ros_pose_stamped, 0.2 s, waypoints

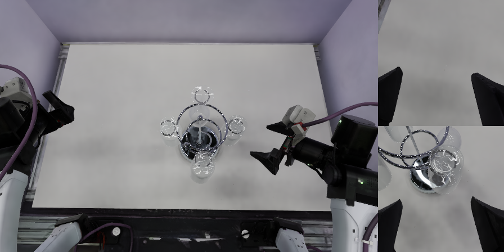R 248 -223 270, 51 76 -39, 83 -56 -2, 86. L 343 379 213, 82 13 -56, 30 -93 22, 86. Camera 71 -37 850, 35 2 -94, 2 -100 -1
right_pose: {position: {x: 0.2477, y: -0.2234, z: 0.2701}, orientation: {x: -0.740, y: -0.385, z: -0.484, w: 0.264}}
right_gripper: {position: 0.0864}
left_pose: {position: {x: 0.3431, y: 0.3786, z: 0.2127}, orientation: {x: 0.862, y: 0.188, z: 0.470, w: 0.027}}
left_gripper: {position: 0.0858}

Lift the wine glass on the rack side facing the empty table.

right_pose: {position: {x: 0.2514, y: -0.2214, z: 0.2624}, orientation: {x: -0.737, y: -0.390, z: -0.485, w: 0.265}}
left_pose: {position: {x: 0.3432, y: 0.3786, z: 0.2128}, orientation: {x: 0.862, y: 0.188, z: 0.470, w: 0.027}}
